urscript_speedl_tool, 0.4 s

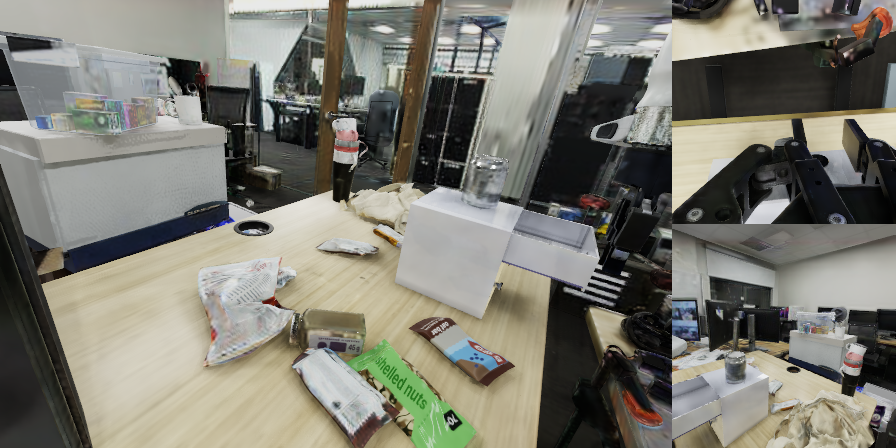R 435 198 427, -8 99 -11, -57 -14 -81, 34. Camera 334, 4 39 92, 99 -10 0

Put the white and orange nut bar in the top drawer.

speedl(in_tool([-0.001, 0.001, -0.028, 0.00, 0.00, 0.00]), a=5)
rq_move(158)
